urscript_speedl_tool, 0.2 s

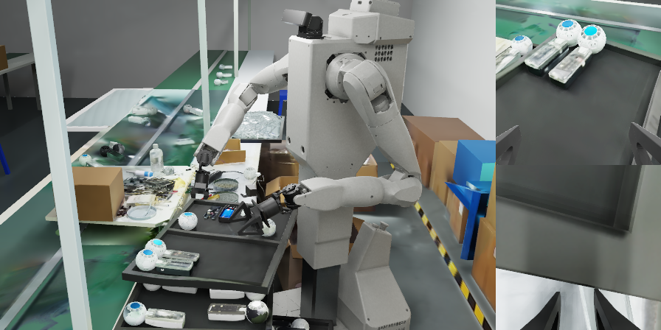R -202 882 1894, -12 90 -42, -99 -14 -1, 28. L -36 744 1472, -88 36 -31, -32 1 95, 89. Camera 907, 0 34 94, 100 0 0

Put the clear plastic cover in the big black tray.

speedl(in_tool([-0.005, 0.003, 0.033, 0.00, 0.00, 0.00]), a=5) # right
rq_move(174) # right
speedl(in_tool([0.000, 0.000, 0.000, 0.00, 0.00, 0.00]), a=5) # left
rq_move(2) # left
